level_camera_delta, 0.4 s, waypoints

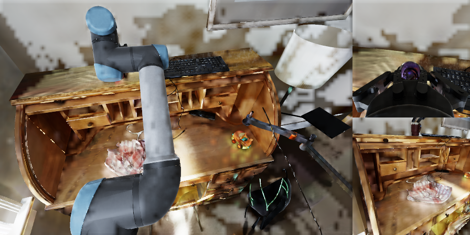R -283 357 692, -25 71 66, 93 0 36, 42. Camera 1054, 0 74 67, 100 1 0

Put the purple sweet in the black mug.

R500490498500500500501
